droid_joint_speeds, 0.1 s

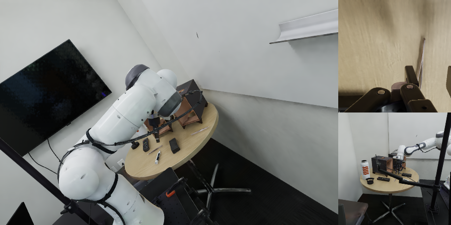R joints 2 78 69 -106 -57 123 -77, 570 -190 60, 10 41 -91, -98 20 -2, 31. Camera -583 -255 579, 94 -8 -34, -26 -80 -54

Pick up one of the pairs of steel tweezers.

[0.00, 0.04, -0.04, -0.02, -0.06, 0.09, 0.03, 0.64]
